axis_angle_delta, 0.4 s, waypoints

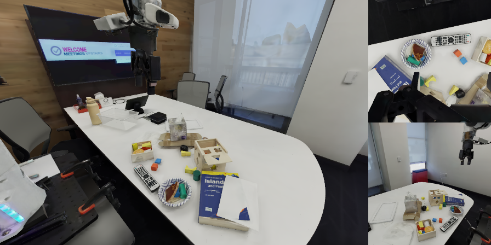R 373 -159 494, -5 12 -99, 24 97 10, 87. Camera 114 -529 591, 70 57 -43, 63 -77 -1

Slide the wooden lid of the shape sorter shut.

position: 10.7 -10.4 -9.6; rotation: -0.41 -0.35 -0.84 23.2; gripper: 8.8
